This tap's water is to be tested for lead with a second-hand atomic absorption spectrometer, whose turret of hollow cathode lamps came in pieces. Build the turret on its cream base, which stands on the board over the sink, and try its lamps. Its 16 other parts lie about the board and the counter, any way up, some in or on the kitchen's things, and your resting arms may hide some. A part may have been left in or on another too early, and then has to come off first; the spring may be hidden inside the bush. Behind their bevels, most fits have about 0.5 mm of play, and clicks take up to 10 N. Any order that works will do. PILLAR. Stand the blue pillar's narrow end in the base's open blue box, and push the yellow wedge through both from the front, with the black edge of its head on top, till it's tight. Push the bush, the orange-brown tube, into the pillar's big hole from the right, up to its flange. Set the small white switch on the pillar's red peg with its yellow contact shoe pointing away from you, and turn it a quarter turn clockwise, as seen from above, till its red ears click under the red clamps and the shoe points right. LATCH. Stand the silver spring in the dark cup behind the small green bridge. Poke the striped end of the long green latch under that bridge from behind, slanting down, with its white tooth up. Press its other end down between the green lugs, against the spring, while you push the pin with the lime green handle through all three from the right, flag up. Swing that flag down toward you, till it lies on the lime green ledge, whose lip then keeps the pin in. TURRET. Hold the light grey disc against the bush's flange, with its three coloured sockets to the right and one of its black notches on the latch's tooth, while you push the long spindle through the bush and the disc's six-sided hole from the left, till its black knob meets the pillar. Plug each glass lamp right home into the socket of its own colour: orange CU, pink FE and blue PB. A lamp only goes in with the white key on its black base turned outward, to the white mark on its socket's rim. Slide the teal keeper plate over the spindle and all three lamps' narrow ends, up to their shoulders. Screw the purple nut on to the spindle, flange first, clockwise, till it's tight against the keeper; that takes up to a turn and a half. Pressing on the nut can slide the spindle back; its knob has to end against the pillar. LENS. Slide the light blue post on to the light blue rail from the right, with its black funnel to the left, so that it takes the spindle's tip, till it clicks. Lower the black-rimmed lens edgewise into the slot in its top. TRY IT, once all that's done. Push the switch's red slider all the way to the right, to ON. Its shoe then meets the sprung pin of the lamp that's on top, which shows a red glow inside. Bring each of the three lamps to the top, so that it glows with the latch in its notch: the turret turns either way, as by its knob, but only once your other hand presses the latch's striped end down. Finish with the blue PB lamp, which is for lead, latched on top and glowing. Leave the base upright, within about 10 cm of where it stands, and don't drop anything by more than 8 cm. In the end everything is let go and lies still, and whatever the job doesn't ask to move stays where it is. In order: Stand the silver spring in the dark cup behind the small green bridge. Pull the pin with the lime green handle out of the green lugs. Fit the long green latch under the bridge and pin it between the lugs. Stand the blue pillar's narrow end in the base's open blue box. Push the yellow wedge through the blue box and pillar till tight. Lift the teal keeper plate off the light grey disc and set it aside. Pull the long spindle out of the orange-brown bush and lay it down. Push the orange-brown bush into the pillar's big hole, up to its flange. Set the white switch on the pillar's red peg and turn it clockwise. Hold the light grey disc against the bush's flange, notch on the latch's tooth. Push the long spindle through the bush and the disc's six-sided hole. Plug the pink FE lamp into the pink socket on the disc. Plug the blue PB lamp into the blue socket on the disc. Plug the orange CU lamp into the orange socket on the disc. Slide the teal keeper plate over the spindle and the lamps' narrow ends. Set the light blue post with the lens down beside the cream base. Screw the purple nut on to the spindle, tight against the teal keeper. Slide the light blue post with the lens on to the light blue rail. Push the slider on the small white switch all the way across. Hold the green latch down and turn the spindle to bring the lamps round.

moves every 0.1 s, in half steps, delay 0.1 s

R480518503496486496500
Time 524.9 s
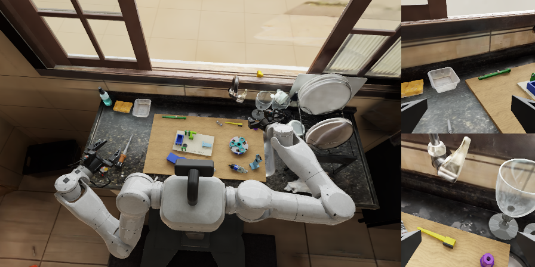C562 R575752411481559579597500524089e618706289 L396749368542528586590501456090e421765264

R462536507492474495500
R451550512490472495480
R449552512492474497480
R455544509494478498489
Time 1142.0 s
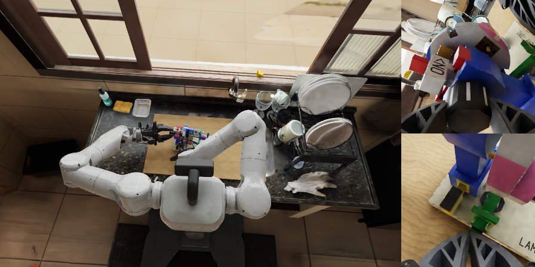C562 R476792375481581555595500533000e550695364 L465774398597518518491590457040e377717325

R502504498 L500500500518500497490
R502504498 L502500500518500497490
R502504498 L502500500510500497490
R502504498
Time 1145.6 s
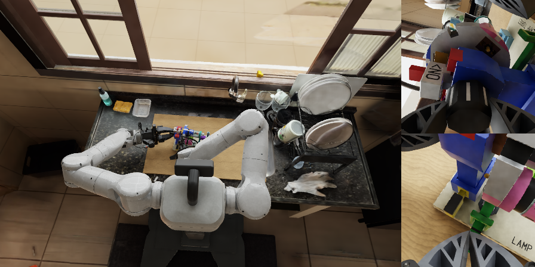C562 R476786375481582554595500533000e552692364 L465773398597510521495597476040e378719325

hold
hold
hold
hold
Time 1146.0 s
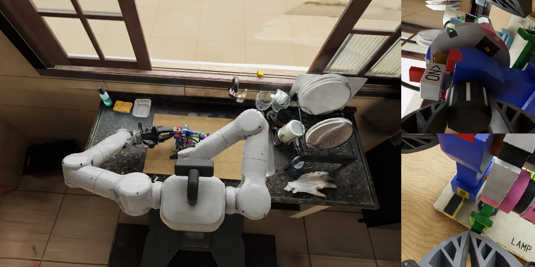C562 R476786375481582554595500533000e552692364 L465773398597509521496597478040e378719325

L500500500504500500490
L500500500506500500490
L500500502508500499490
L500500502508500499490
L500500500508500497490
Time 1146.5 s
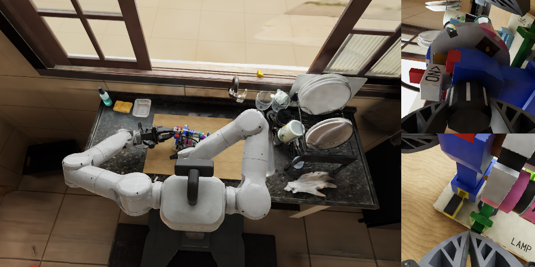C562 R476786375481582554595500533000e552692364 L465773398597508521496598481040e378719325

L500500500508500497490
L500500500506500500490
L500498500506500500490
hold
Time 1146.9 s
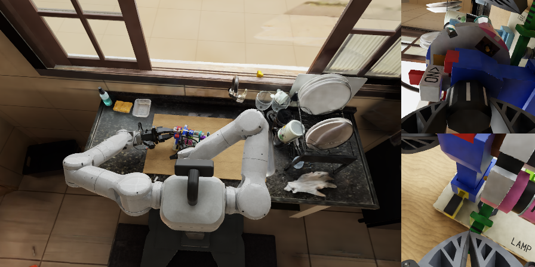C562 R476786375481582554595500533000e552692364 L465774398598506521497599485040e378720326

hold
hold
hold
R503494490
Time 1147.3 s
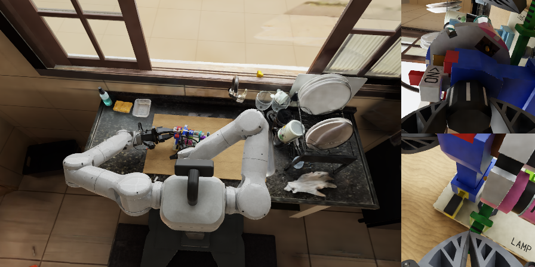C562 R476786375481582554595500533000e552691364 L465774398598506521497599486040e378720326

R505486480
R504482476
R504482478
R505486480
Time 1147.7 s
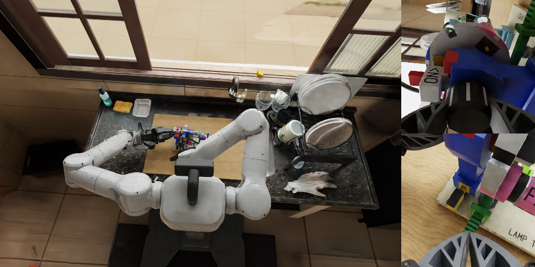C562 R477783371481582554595500533000e553690363 L465774398598506521497599487040e378720326

R513490487498496500500
R524492492498494500500e525474490
R530492498498494498500e531472488
R530494498498492498500
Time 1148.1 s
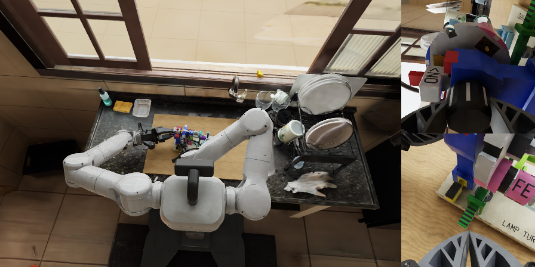C562 R480781369480582553593500536000e556687362 L465774398598506521497599487040e378720326

R530494496498492498500
R530494496498494498500
R520496497
R522498500498494500500
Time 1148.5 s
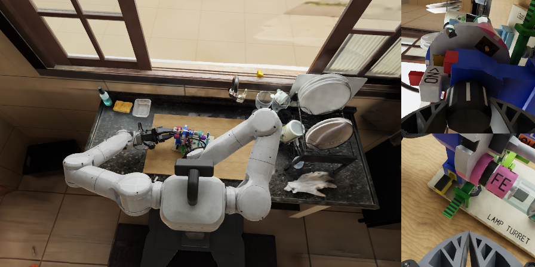C562 R486779368478583551592499540000e563683359 L465774398598506521497599487040e378720326

R526498500498492500500
R532498502498494498500
R530498500498492498500
R530498502498494498500 Le503492508
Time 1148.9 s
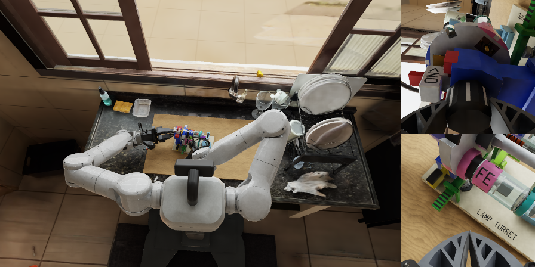C562 R491778368476584549589499545000e570682356 L465774398598506521497599487040e378720326

R532498502498494498500 Le503490508
R528498502498494500500
R530498502496494500500 L500500500500500500517
R530498500496494498500 L500500500500500500517
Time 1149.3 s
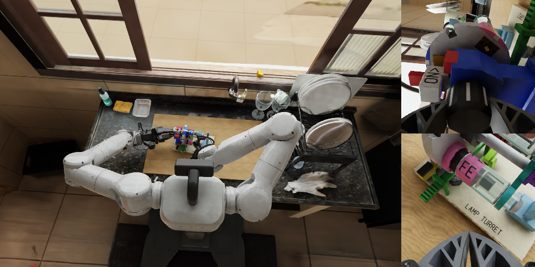C562 R497778369474585546586499550000e578680352 L465773398598506521497599487040e378719327

R530496502498494498500 L500500500500500500515
R530496500498492500500 L498506498
R530498502498494500500 L498506498
R532498502498494498500e532490468 L498504498
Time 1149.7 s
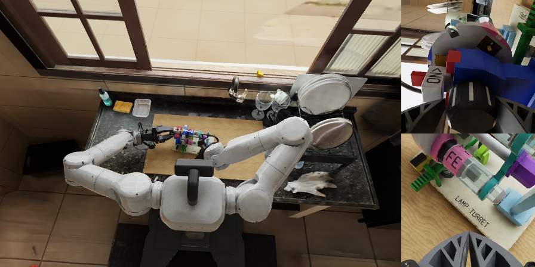C562 R502777369473586543583499555000e586678346 L465773398598505521497599487056e378719327

R528498500498494498500
R528498502498494498500 L492500499
R530498500496494500500 L486500497
R530496502496494500500 L482502497
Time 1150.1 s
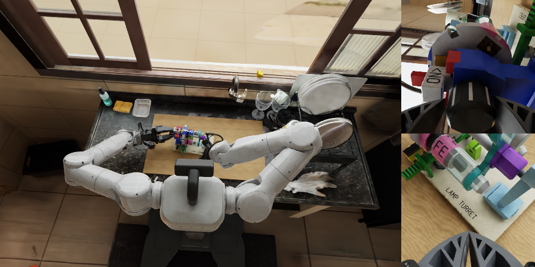C562 R508776369471587541580498560000e592677339 L465773398598505521498599487056e378719327

R530496502498494498500 L482502495
R530498502498494498500 L482502495
R530498500498494500500 L482502495
R528498500498496500500 L482502495
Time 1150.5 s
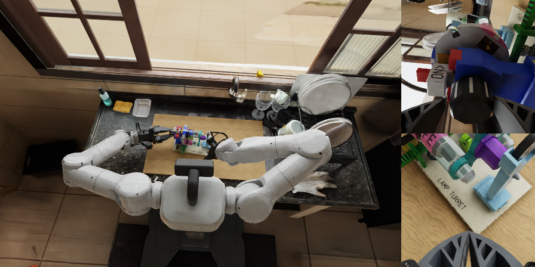C562 R514775369470588538577498564000e599678332 L461773397598505521498599487056e378718326

R528498500498496500500 L482502495
R528496500498494500500 L482500495e498488500
R530496500496494500500 L482500495e498486500
R530496502496494498500 L482496497
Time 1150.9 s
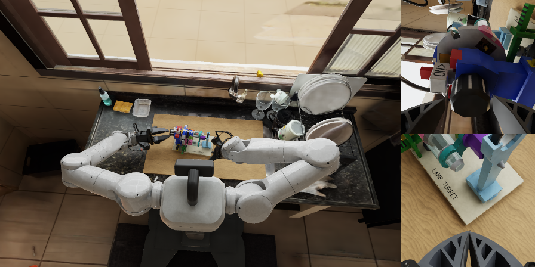C562 R520775369469588535573499568000e605680324 L458773396598505521498599487056e377717325

R530498504498494498500 L482496497
R526498504498494500500 L482498495
R524498502498496500500 L484498497
R518498503 L488498497
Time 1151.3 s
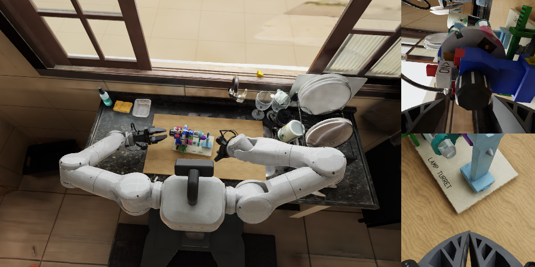C562 R526774369468589532569499572000e609683318 L455772396598505521497599487056e377716324

R516498501498498500500 L488496497
R518498501498496500500 L488492497
R518498503498496500500 L488490497
R516500501e503494484 L490488497
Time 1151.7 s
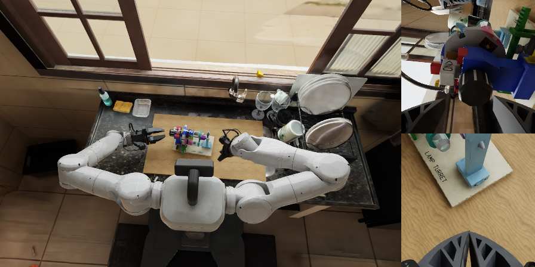C562 R529773370468590530567499574000e612685313 L453771395598506521497599487056e376715323

R514500503498498500500e499488488 L492488497
R516500501 L492490499
R514500501498498500500 L492492499
R510500501 L492492499
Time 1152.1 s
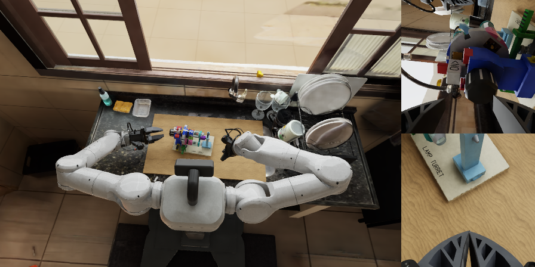C562 R532773370468590529566499576000e612685310 L451769395598506521497599487056e375714321

R510500501498498500500e496482494 L494494498
R510500499e494476496 L496494498
R512500501 L496494496
R508500501500498500500 L494494496e500488502
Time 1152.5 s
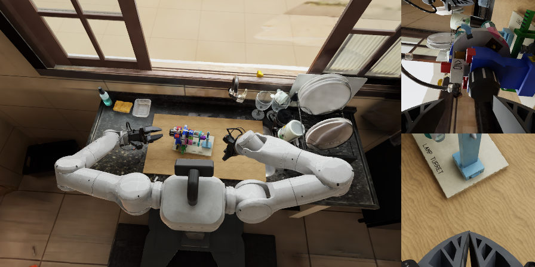C562 R534773370467590528564500576000e612683309 L450768395598506521497599487056e375713320

R508500501 L494494498e500488502
R508502499e494482498 L496492500
R508500499498498500500e490476501 L498492500
R512502499 L496494498
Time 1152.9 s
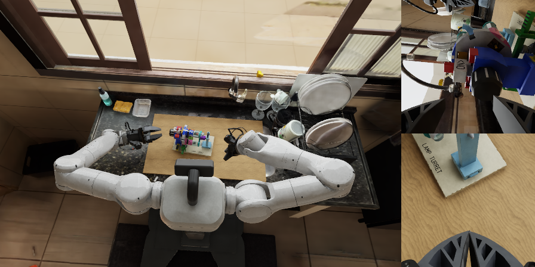C562 R535772370466590528563500577000e612682307 L449766395598506521497599487056e375712320

R510500501 L496494498
R508500499 L496496498
R508500501498498498500e494484500 L496496498
R508502499e490478501 L496496498
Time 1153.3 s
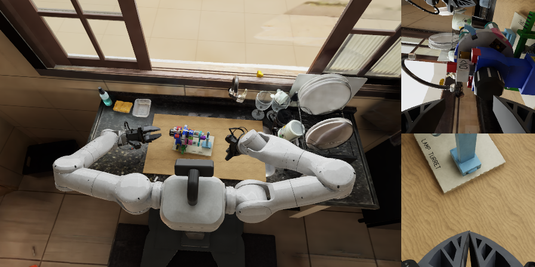C562 R536772370467590527562500578000e612681307 L449766394598505521497599487056e375712320

R508502501 L496496498
R504502500
hold
hold
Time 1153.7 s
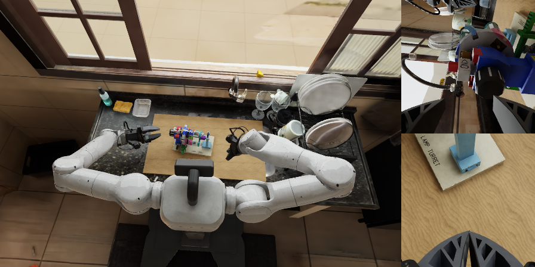C562 R537772370467591526562500579000e611679307 L448765394598506521497599487056e374711319

hold
R492506507504500506500 L503506492498496504500
R485512513507500510500 L507514487497494510500
R481518511507500512500 L507516485497492510500
R481518515507500512500 L507516485497492510500
R481518515507500512500 L509518481497492510500
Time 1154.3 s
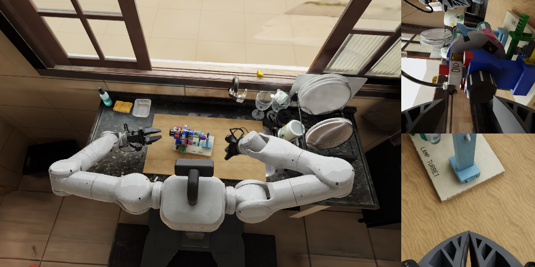C562 R534775373461587530561500579000e612681308 L449768392596512525491598485056e373710315

R491512509505500508500 L505510490498494506500
R488512507505500508500 L505510488496496506500
R483514513507500510500 L505516488497494510500
R483518515507500512500 L507518485497492512500
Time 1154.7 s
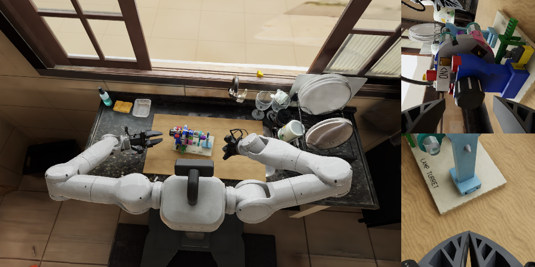C562 R531777375455583534561500579000e612684310 L451771390594519529486597483056e372709310

R483518515509500511500 L507518483497492510500
R481518513507502512500 L509516481497492510500
R488512507504502506500 L505510488496494506500
R491512509504500506500 L505510490496494506500
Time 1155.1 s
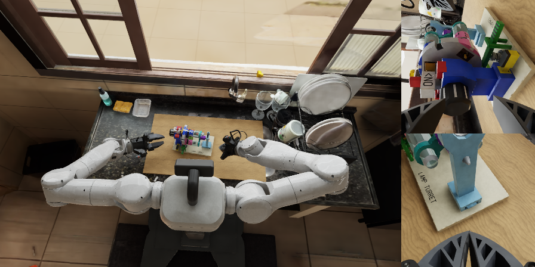C562 R527780378449577539561501579000e612687313 L453774387590527533479596480056e372708305

R483512513507498510500 L507518489497494510500
R483518515507500512500 L511518485495494510500
R483518515509500511500 L511518485495492510500
R483520513509500509500 L511518485497492510500
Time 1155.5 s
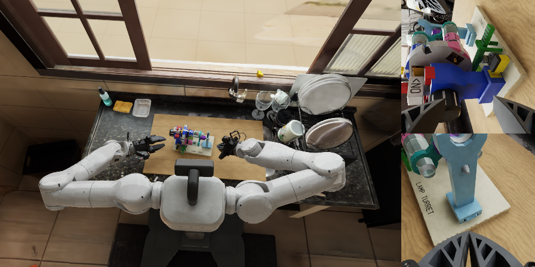C562 R524782381443570543561501579000e612689316 L454777385587534537473594477056e371707302

R490514507 L507512487496496506500
R488512507502500506500 L509514487496494506482
R483512515507500510500 L511518489497492510482
R483520515509500509500 L515520483495494510489
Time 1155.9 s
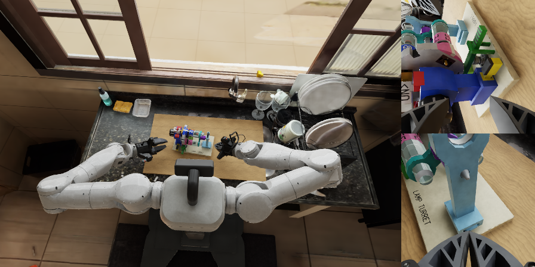C562 R521784384439565546561501579000e611692320 L456779383582540540468591475044e371707299

R483520513507500512500 L515520485495492510500
R483520513507500512500 L515522485493492511500
R491514509504500506500 L511514487494496506500
R492510505502500502500 L511514489497496508481
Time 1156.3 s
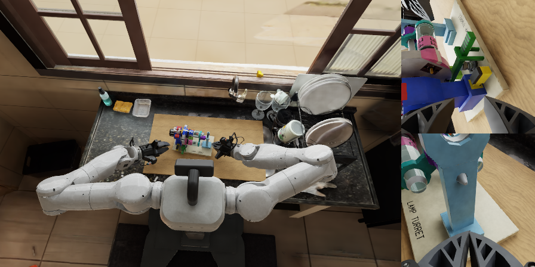C562 R517788387434557549561501579000e609695326 L459783381577547543463588470038e371707298

R488504507504500504500 L513520489495492510481
R488506505502500504500 L519520485495492510489
R490508505502500504500 L519520485495494510500
R492506507 L519518485495496508500
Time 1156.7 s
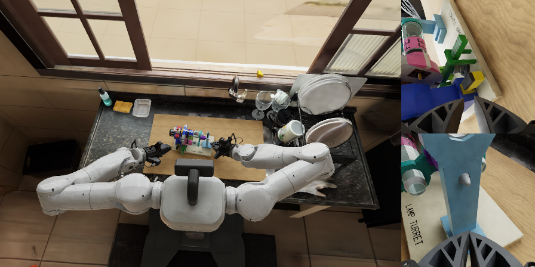C562 R515788388433554550561501580000e608696328 L461786380571553546458585467020e371707298

R496504502502500502500 L515514489496498504500
R496502502 L513514489496498504480
R498502500 L511516489497496508480
R496502500 L513514489494496506492
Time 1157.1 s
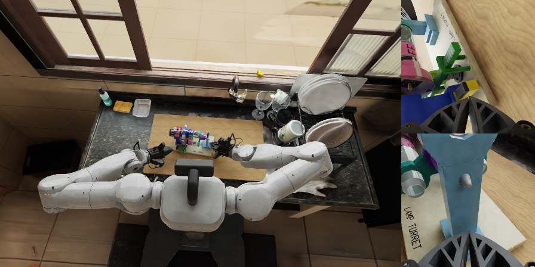C562 R514789388432553551560501580000e607697330 L463788379567557548455582464004e371707300

L513512489496498506500
R496500500 L511512489496498506500
L511512489496498504500
L509512491496498504500
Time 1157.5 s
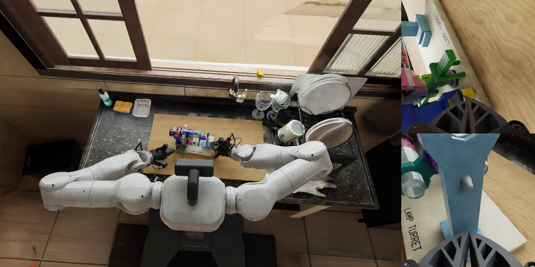C562 R514789388432553551560501580000e607697330 L465790378563561549452579462000e372708302

L507512491
R498502500 L507510491496498502500
L505510492496496504500
L507510489
